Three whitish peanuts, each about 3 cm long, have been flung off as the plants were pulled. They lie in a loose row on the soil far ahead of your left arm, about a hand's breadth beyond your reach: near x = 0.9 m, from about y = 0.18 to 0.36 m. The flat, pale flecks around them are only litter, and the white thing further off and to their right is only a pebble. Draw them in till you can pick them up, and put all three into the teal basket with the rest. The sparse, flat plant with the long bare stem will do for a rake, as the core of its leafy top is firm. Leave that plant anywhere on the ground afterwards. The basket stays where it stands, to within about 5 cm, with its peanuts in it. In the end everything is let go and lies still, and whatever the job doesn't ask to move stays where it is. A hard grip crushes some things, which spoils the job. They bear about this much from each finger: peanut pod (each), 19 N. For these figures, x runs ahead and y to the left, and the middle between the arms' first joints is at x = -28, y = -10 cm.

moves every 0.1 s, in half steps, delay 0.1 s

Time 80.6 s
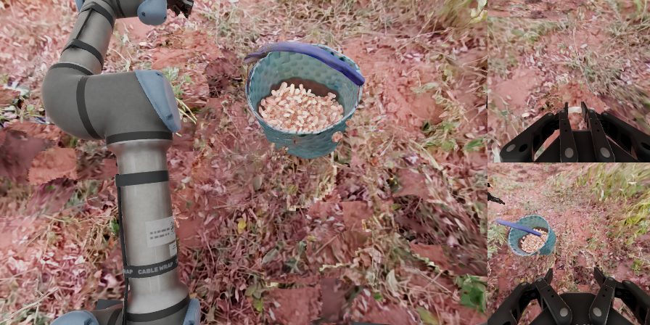C561 R592586319502586551600501494088 L443656484511589545593507464031

L648398393477530508500
L671380358473538510500
L690360319469544512500
L654382347475538511500
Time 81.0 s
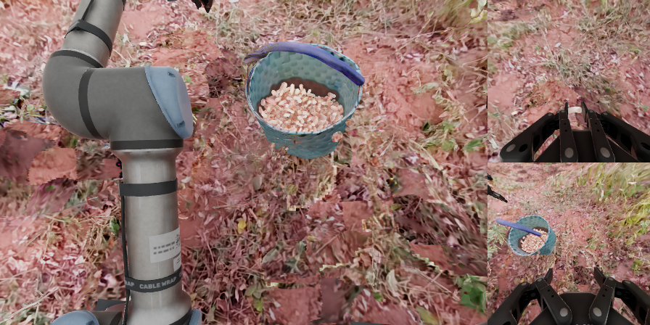C561 R592586319502586551600501494088 L463643468513593533587505450031

L667364310472542512500
L619400354479532509500
L630384320475536511500
L635370289472542512500
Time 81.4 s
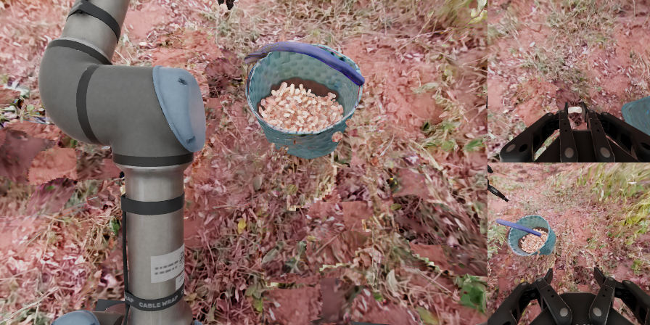C561 R592586319502586551600501494088 L482629448514597520577503437031

L607392323477534511500
L609380297476538509500
L600378286475540511500
L575404327480532507500
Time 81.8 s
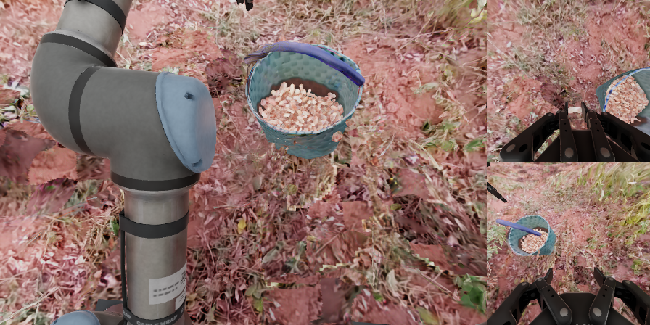C561 R592586319502586551600501494088 L496615425511599508567498425031

L570402316479532509500
L561406319481532509500
L554410321481530509500
L544420339484526508500
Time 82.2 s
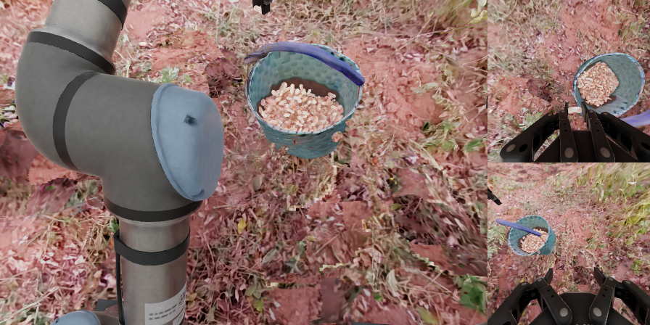C561 R592586319502586551600501494088 L504604403508600498556494417031

L531438376488520506500
L519458417492514504500
L509472450493508502500
L503484472
